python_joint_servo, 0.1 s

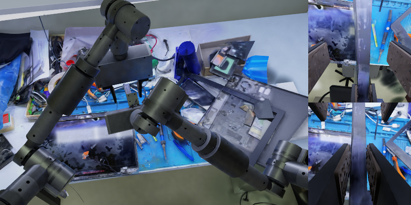R joints 152 -122 -106 -83 -8 107 43, 427 65 200, 55 7 -83, 12 -99 0, 15. L joints 17 115 -83 -64 -27 123 -61, 488 77 200, -9 -1 -100, 11 -99 0, 65. Camera 39 61 912, 50 -7 -86, -14 -99 0
right.servo_j([2.650, -2.136, -1.851, -1.455, -0.147, 1.866, 0.758])
right.gripper.move(0.015)
left.servo_j([0.297, 2.015, -1.449, -1.114, -0.470, 2.154, -1.072])
left.gripper.move(0.065)

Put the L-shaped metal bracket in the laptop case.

right.servo_j([2.530, -2.124, -1.811, -1.536, -0.146, 1.829, 0.686])
right.gripper.move(0.000)
left.gripper.move(0.066)
